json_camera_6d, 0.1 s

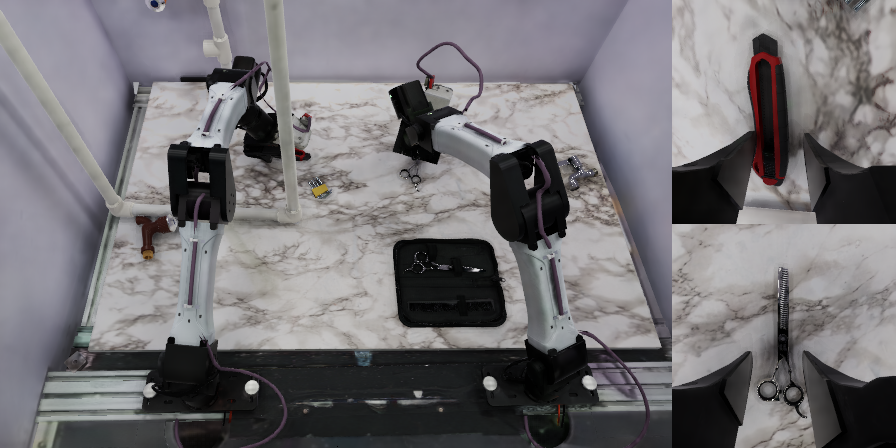R 189 -168 1144, 21 -15 97, 94 31 -16, 50. L -146 -174 1154, 45 36 82, -23 93 -29, 47. Camera 942, 1 -50 -86
{"right": {"position": [0.189, -0.168, 1.144], "rotation": [0.273, -0.939, -0.209, 0.938, 0.307, -0.158], "gripper": 0.050}, "left": {"position": [-0.146, -0.174, 1.154], "rotation": [0.863, 0.059, -0.502, -0.231, 0.929, -0.288], "gripper": 0.047}}

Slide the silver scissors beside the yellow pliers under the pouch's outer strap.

{"right": {"position": [0.192, -0.160, 1.159], "rotation": [0.269, -0.942, -0.199, 0.939, 0.302, -0.163], "gripper": 0.037}, "left": {"position": [-0.141, -0.179, 1.160], "rotation": [0.856, 0.090, -0.509, -0.247, 0.936, -0.250], "gripper": 0.048}}
